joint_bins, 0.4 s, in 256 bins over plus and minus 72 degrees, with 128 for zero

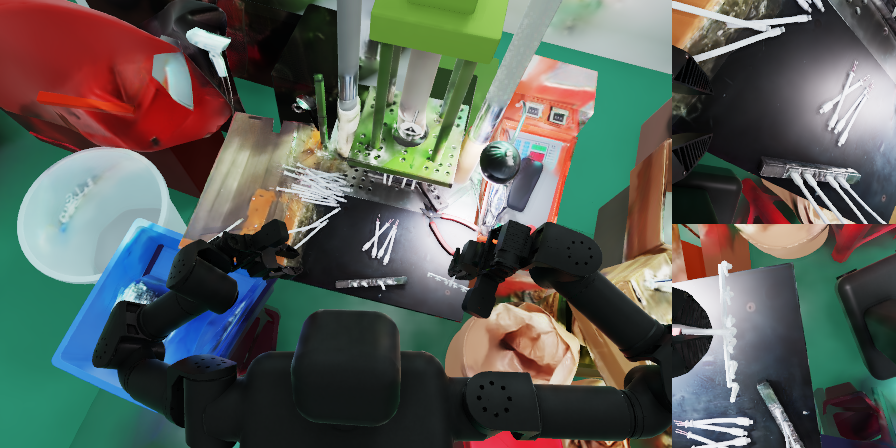R joints -84 -92 74 -135 -5 -24 83, 291 -257 118, 9 18 -98, 38 90 20, 4. L joints -27 50 -19 -151 16 89 -65, 333 122 58, 12 -58 -80, -96 -27 5, 33. Camera 2 2 1146, 37 2 -93, 0 -100 -2

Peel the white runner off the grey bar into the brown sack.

140 87 135 133 141 113 105 0 109 150 118 146 135 128 126 90
